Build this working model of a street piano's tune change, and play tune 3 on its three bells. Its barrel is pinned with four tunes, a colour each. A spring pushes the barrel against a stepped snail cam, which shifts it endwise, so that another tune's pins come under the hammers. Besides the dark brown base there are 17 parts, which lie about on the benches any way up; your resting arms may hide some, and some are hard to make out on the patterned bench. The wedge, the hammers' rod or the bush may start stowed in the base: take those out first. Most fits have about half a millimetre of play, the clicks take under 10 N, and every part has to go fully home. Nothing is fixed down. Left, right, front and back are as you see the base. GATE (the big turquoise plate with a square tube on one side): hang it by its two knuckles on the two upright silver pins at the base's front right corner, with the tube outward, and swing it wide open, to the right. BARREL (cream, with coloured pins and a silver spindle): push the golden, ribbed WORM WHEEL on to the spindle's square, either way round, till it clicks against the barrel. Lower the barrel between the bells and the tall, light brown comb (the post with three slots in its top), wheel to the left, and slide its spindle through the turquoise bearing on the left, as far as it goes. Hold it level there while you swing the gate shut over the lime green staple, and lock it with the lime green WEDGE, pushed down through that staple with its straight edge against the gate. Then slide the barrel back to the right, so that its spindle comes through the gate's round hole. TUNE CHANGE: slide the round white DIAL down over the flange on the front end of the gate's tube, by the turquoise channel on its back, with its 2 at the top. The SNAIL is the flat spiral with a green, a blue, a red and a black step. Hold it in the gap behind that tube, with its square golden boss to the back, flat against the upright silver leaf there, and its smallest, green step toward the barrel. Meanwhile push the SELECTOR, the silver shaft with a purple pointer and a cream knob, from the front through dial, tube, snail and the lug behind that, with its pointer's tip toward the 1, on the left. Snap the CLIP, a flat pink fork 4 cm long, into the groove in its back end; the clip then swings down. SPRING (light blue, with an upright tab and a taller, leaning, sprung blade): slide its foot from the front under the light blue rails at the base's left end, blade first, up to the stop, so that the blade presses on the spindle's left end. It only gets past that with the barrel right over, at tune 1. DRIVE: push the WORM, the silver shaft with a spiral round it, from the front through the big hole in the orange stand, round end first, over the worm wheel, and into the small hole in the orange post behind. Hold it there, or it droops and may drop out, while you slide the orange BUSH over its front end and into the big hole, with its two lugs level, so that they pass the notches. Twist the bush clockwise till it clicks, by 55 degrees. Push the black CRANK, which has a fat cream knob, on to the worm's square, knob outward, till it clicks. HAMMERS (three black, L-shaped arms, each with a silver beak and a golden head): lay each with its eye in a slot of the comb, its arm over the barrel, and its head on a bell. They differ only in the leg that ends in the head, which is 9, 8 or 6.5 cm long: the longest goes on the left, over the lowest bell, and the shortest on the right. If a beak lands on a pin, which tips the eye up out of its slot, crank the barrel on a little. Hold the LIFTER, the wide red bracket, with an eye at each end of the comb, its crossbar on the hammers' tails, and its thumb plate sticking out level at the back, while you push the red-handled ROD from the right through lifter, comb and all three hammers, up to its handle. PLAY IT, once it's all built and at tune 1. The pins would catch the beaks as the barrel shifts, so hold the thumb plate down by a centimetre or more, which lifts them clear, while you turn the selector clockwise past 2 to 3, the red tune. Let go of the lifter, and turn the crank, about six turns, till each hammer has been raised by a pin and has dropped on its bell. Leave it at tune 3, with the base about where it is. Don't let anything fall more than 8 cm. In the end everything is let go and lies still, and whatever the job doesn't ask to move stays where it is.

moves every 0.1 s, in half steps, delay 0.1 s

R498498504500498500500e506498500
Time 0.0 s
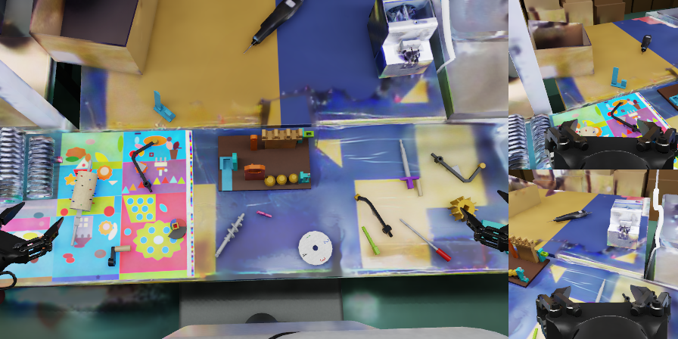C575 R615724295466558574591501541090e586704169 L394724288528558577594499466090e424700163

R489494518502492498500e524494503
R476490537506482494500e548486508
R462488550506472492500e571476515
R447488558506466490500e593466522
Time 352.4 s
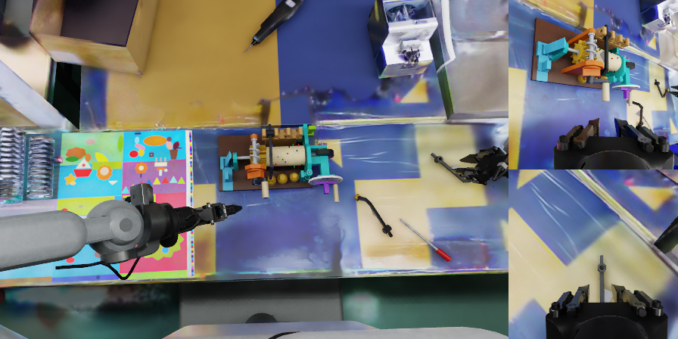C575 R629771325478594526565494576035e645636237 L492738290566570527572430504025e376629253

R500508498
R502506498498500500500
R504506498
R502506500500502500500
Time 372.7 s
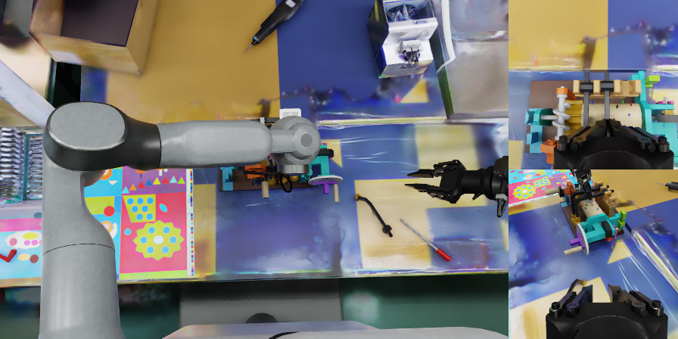C575 R588750310438575522534501594025e647637220 L519760329498596527600501505007e437652297

R482530455494534498500 L500500498
R480530455494534496500 L500498500
R480530457492532494500 L500500500498500500514
R478530455490530492500 L500500500498500500512
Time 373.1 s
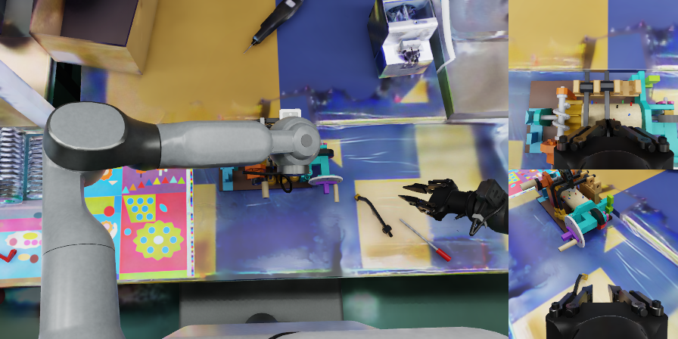C575 R586757304448579533556502583025e647640208 L519760329498596527600501505008e436652297

R478528457488528489500 L500484496500500500509
R476526461488522489500 L500470492
R481518473492514492500 L502468494
R483514477494508494500 L496472498502502498500
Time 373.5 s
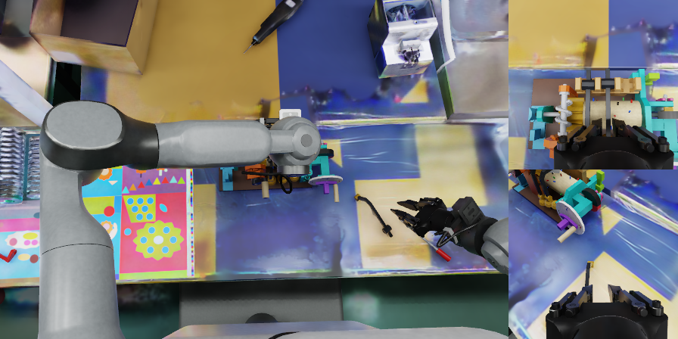C575 R583763296462585536571502571025e646641204 L518758328498596526600501505017e436651297

R489512481494506492500 L490474496502506498500
R489512483494506494500 L490476498502506498500
R488508489496504496500 L494478498
R492506492496502496500 L494482498502504498500
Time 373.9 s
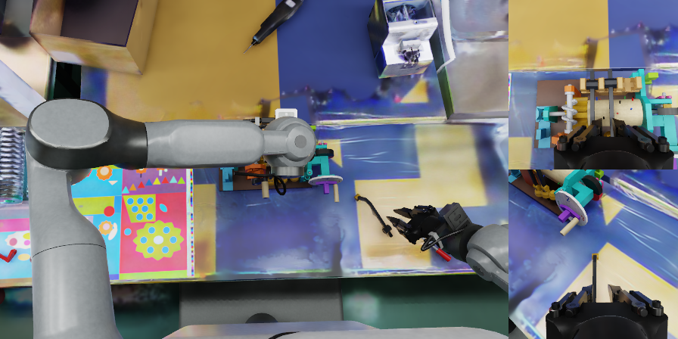C575 R582765292468588534575501566025e647640207 L516754327499596527600500502017e432648296

R492504496498502496500 L496484500
R494504498498502496500 L496486498502504498500
R494504494498502496500 L496486500
R494504496498502496500 L494486500500504500500
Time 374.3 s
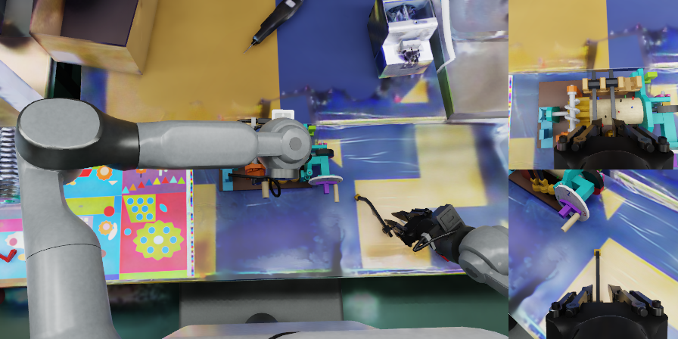C575 R581766291472590533576500565025e647639210 L515752326501596528600499500017e430647296

R494504494 L496486500
R496502500 L498490500
Re501494512 L500492500
L500494502
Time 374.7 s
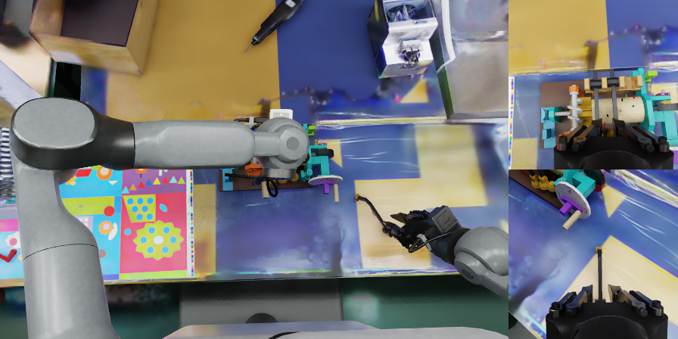C575 R581767290473591533577500564025e647639211 L515751326501596528600499499017e429646296

L500494502
L500494502
L500496502
L502496502
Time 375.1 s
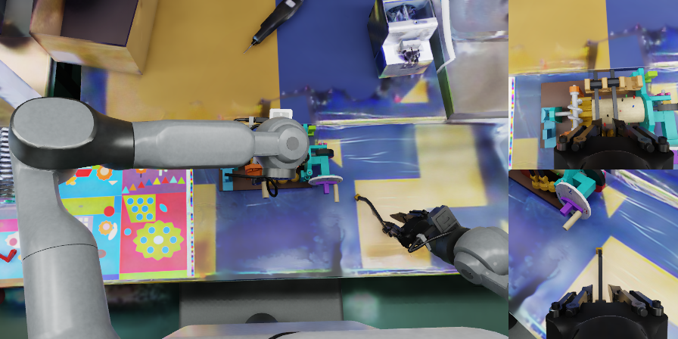C575 R580767290473591533577499564025e647638212 L514751326501596528600499499017e429646296

hold
hold
hold
hold
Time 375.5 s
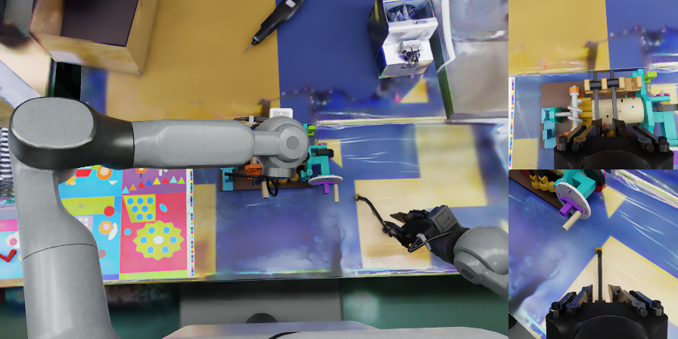C575 R580767290473591533577499564025e647638215 L515751326501596528600499499017e427645295

R485512521500502500500 L470500497506514496500
R468524543 L442498495510528492500
R475518527 L448504490506520498500
R479522515496494498500 L454502490506520496500e453464482
R479530517 L444500493508530492500e433456469
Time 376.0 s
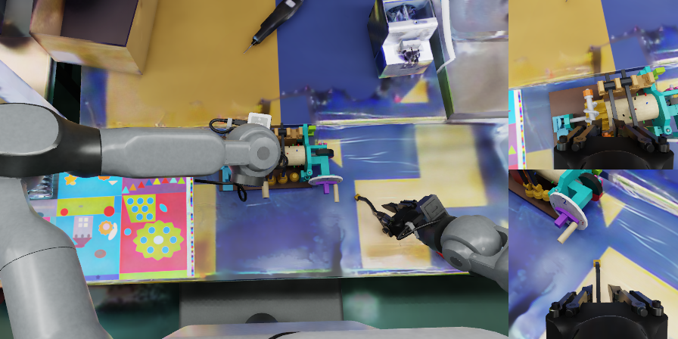C575 R576770297473590534578500562025e646634232 L507750326510594533599496484017e417642291

R485522513 L444502497506518498500
R490520506 L458502492504516498500
R494520506 L458500496506522496500
R494520504 L446504500506518498500
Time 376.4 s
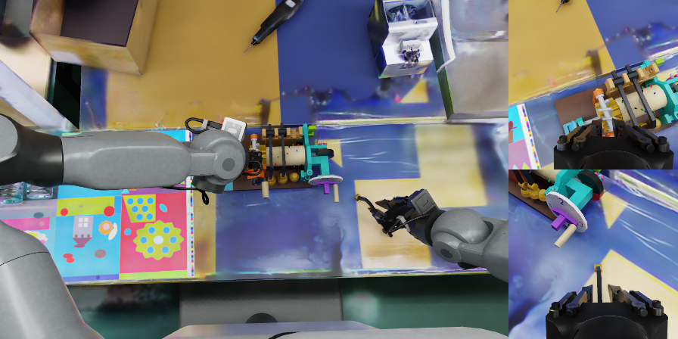C575 R574774299473591533578500563025e643634243 L497750326518592536594494467017e406636286

R496512500 L472502497504512498500
R498506498500500498475 L478502497502510498500
R500502500500500500475 L478500497504512496500
R496500498500498500485 L472502499504508498500
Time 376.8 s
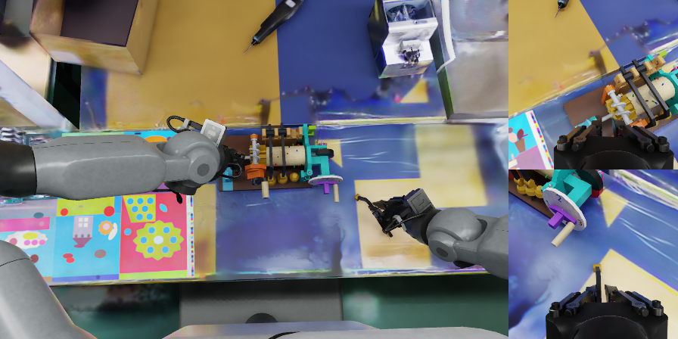C575 R573777300474591533578500563011e642634247 L491750326524590537590493458017e399634281

R500500500500500500494 L480504495502508500500
R498500500500500500494 L486502497502508498500
R498500498500500500494 L486502497
L486502497500504500500
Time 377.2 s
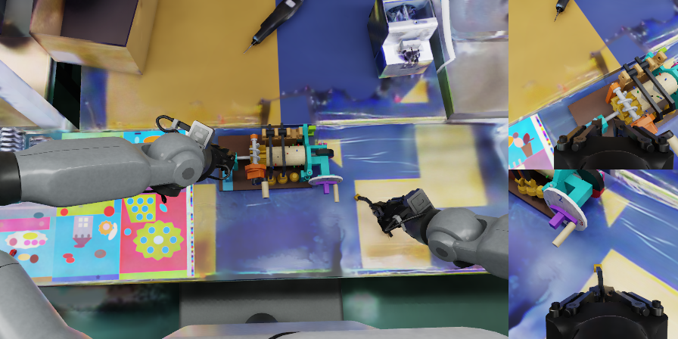C575 R573777300474591533578500563007e641634247 L487750326527589537588493453017e395633278

L490500498
L488500499502504500500
L488502497502506498500
L492504496
